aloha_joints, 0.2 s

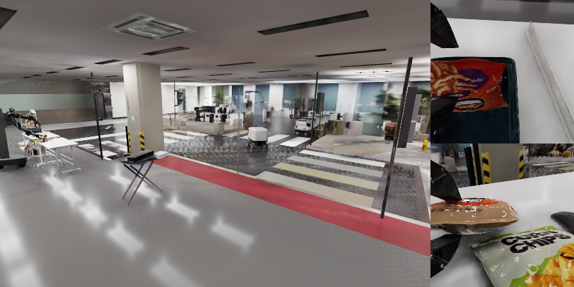R joints -9 -37 0 -39 -136 4 8, 452 -691 22, 77 -44 -46, -41 22 -89, 49. L joints -77 46 -88 -62 1 21 -55, 635 381 171, 31 2 -95, -95 -6 -31, 69. Camera -1186 -7449 1100, 77 60 -22, 62 -79 0
[-1.350, 0.796, -1.542, -1.088, 0.017, 0.370, -0.954, 0.75, -0.162, -0.638, 0.009, -0.683, -2.367, 0.076, 0.134, 0.54]

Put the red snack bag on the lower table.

[-1.346, 0.840, -1.545, -1.174, 0.023, 0.412, -0.974, 0.76, -0.217, -0.632, 0.033, -0.587, -2.361, 0.114, 0.153, 0.50]
